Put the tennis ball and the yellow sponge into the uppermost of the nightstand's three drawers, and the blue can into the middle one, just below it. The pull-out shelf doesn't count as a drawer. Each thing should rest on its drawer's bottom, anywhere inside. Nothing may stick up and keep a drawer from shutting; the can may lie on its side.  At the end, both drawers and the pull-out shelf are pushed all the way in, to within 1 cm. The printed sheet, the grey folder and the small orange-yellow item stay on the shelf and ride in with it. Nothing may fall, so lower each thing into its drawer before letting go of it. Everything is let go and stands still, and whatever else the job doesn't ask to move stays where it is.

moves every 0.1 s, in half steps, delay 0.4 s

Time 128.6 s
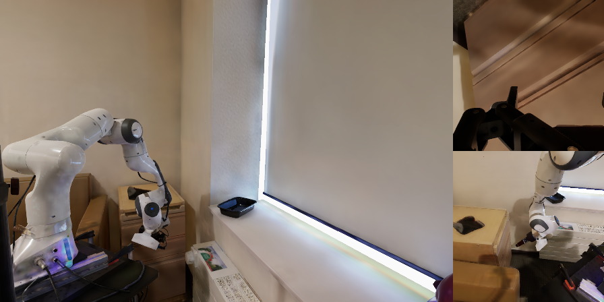C507 R396669566480577560406468509085e382510505

done
